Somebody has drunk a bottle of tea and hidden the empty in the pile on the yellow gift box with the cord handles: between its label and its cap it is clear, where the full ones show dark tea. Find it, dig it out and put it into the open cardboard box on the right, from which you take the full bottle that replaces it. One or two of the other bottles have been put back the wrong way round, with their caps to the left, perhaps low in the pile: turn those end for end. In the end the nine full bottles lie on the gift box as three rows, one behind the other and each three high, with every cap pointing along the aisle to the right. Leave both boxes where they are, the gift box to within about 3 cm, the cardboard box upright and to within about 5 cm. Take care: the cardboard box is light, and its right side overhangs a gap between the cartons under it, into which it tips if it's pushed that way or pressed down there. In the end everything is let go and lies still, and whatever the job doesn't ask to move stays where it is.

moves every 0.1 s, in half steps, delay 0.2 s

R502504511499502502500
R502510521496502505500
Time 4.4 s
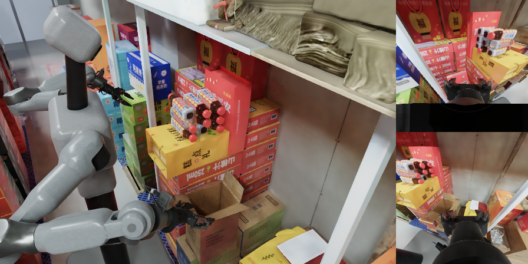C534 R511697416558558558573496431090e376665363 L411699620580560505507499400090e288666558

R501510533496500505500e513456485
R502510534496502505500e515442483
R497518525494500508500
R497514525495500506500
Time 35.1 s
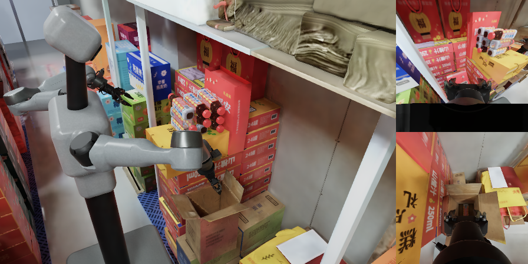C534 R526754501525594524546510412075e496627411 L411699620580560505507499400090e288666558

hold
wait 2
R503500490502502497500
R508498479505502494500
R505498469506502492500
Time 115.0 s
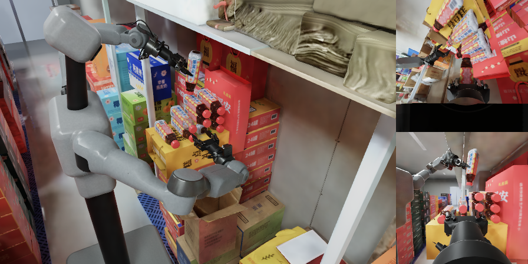C534 R503689531451497587587499549067e492653396 L500632566582555483515508599056e350586594

R484504523 L501500498454470509490
R477502528 L502498501451466509490
R483502517 L500498500471480506490
R484500515 L500498497460474508490
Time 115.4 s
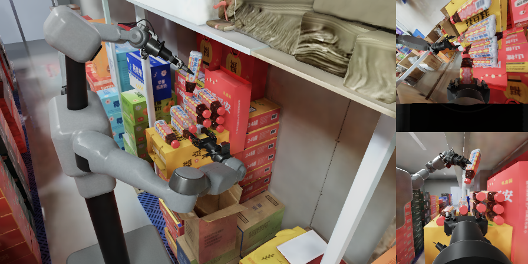C534 R500689535450497587587500550067e493654398 L500632566582555483494537593056e350585593

R485500521 L501498498433456513490
R485500521 L502498501425450515490
R487500515 L503494502425450515490e506508512
R492500507500498500460 L503494500425450515490e507516520
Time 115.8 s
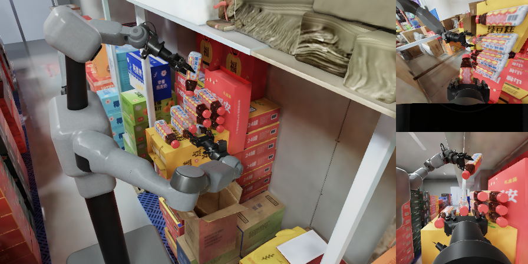C534 R498689538450497587587500550067e494654399 L499633565582555483468567567056e351583592

R495500504500498500460 L504492495423450513490
R498500503501498498472 L504494498423450513490
R499500502501500498489e498510499 L506492499423450513490
R499500502500500500489e497510498 L496500495455472511490
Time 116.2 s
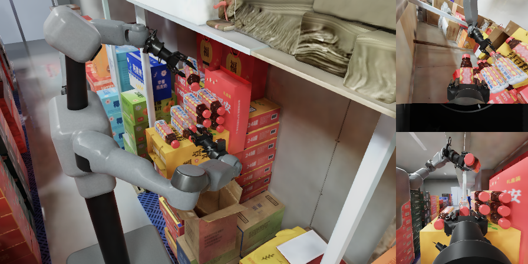C534 R497689540449497586586500551039e494654400 L499633566581556484444582504056e352585594

R500500500499500502489 L488504489486494509490e503510510
L483508485493498510490e501506506
L494500491495500504490
R503492492 L493504490494500505490
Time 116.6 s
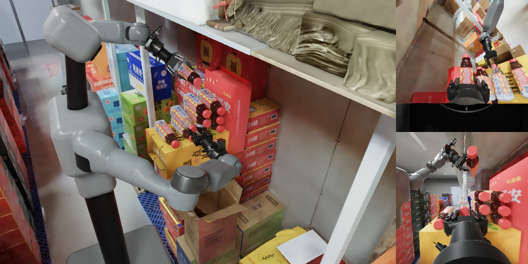C534 R496689540449497586586500551039e494655400 L497635565578560483438573471056e353587596

R505484486498500499490 L488508486493500510490
R509478484 L485510487493500510490
R509476484500502497490 L485508487493500510490
R509476484498502496490 L485508487493498510490
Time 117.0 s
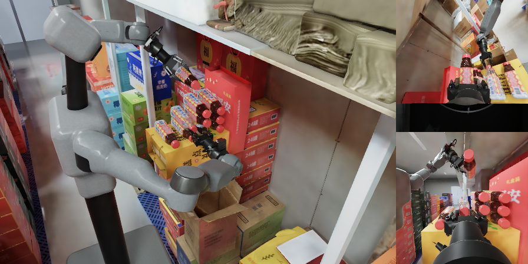C534 R497688538449498586586500551039e493654399 L494638562574565481433566467056e353587596

R511478481497502498490 L488504489494498508490
R512480477495504496490 L490502490495500506490
R512482474495504496490 L491502491495500506490
R512480474495502496490 L493504490495500506490
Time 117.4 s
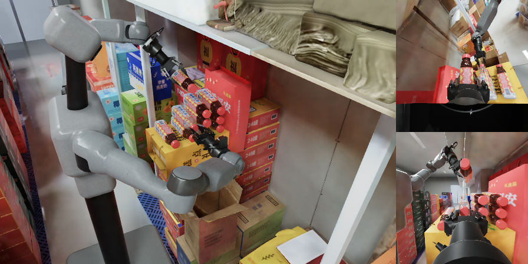C534 R498684535450500587587500550039e492652395 L490641560568570479428559464056e353586595

R512484474495502496490 L493504490495500506490
R513484475496504495490 L491506491495500506490
R512484474495504496490 L491506491495500506490
R511486478 L494504491495498506490
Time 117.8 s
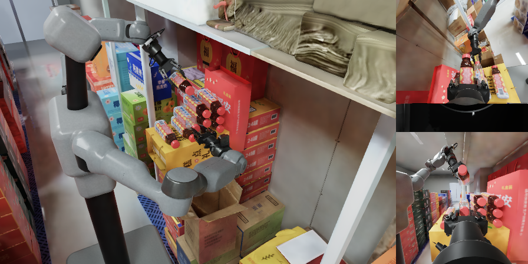C534 R500682530451504587587500549039e489649391 L487642558564573478425554462056e354585594

R511486478495502496490 L496504492495498506490
R509486477494502495490 L493506492494500505490
R510480475496502495490 L491506491494500505490
R512482474495504496490 L491508491494500508490e503486485
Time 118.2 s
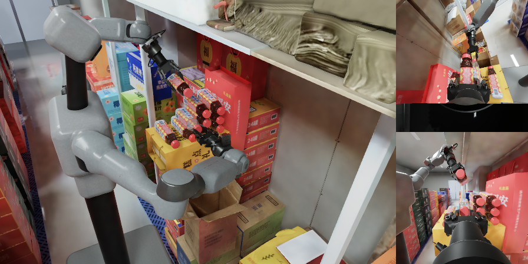C534 R503680525453509588588501547039e486647387 L484644557559577476422548459056e355584593

R513482475495504496490 L491510491494500508490e504482481
R512480474495502496490 L492506494495498506490
R510482475495502496490 L491506491495498506490
R513482479496504495490 L493504492496500505490
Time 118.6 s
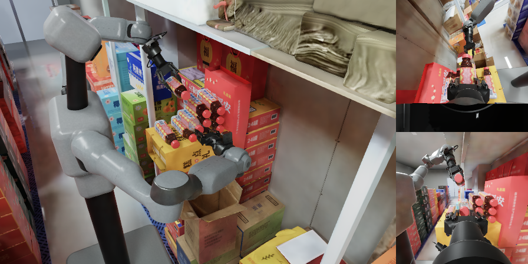C534 R504677521455513588589501545039e483646383 L482647555555579474419541458056e355582591

R511484478496504495490 L493506492495500506490
R509482477494502495490 L491508491494500508490
R510480475494502495490 L491508491495500506490e505486484
R512478477495504496490 L493508492495498506490e504484481
